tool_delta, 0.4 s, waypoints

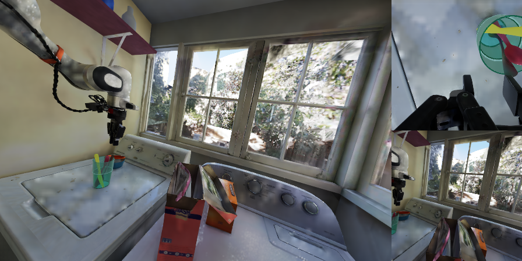R -377 170 537, 0 100 -1, -84 0 54, 35. Camera 418, 1 8 100, 99 -17 0

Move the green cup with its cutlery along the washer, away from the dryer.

R517506601494500499499
